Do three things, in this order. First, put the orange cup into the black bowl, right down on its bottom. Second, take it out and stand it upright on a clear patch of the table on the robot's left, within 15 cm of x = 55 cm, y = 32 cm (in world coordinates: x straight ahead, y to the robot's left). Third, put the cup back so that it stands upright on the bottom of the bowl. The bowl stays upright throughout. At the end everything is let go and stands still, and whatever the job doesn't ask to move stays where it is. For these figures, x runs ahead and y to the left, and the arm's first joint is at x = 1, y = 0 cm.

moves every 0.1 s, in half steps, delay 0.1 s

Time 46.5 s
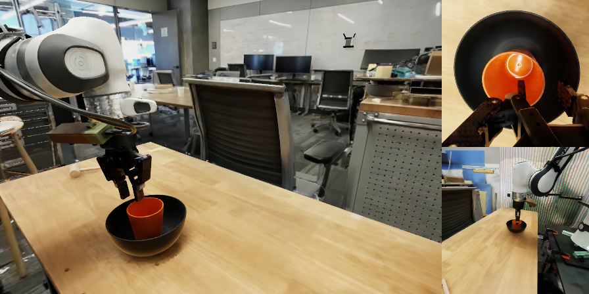C519 R452571371512599493411514543042e396430300

R462344460503496501537
R468394464503496501528
R475444474503496501519
R479486483503496501510
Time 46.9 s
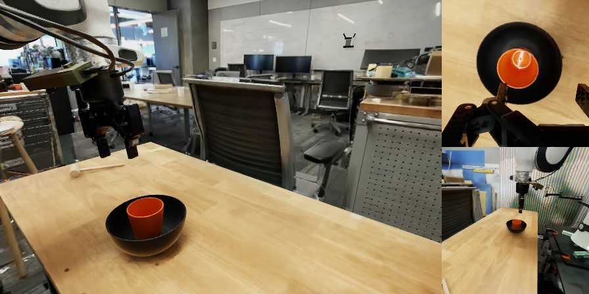C519 R449547367513599493411515543082e383425286

R485510491
R489516496
R492514502
R495510504
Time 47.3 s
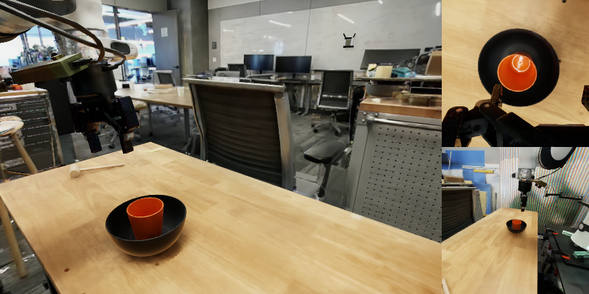C519 R447548365512599492411514542083e380425284

R499506507
R502504505
R503502503
R505500502
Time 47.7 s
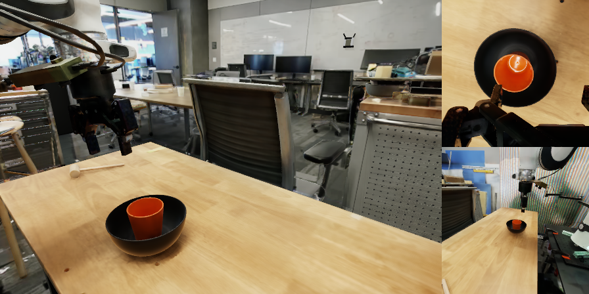C519 R446548366512599494410514542083e380425284

R504500500
hold
hold
hold
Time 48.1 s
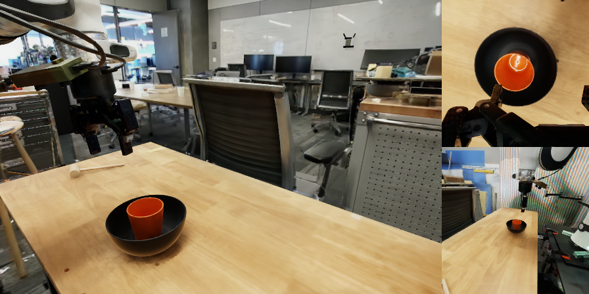C519 R447548366512599494410514542083e380425284

hold
hold
hold
hold
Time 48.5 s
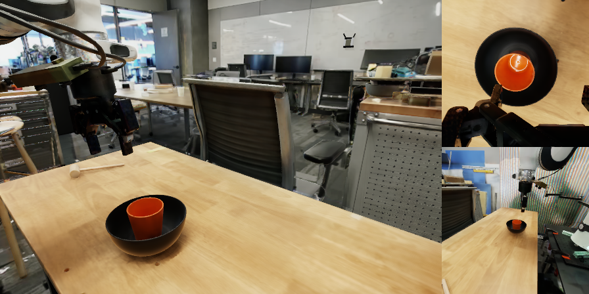C519 R447548366512599494410514542083e380425284

hold
hold
hold
hold
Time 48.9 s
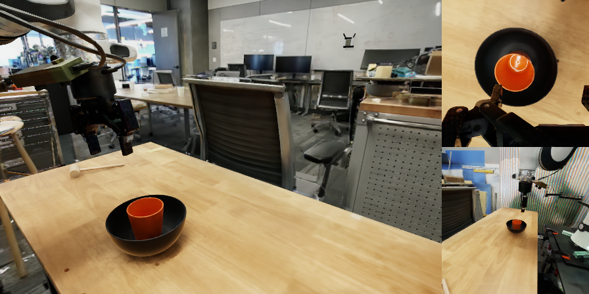C519 R447548366512599494410514542083e380425284

hold
hold
hold
hold
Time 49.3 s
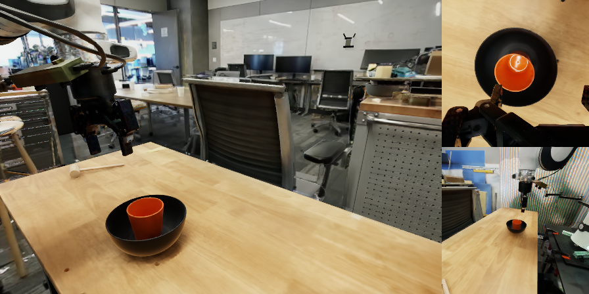C519 R447548366512599494410514542083e380425284

done
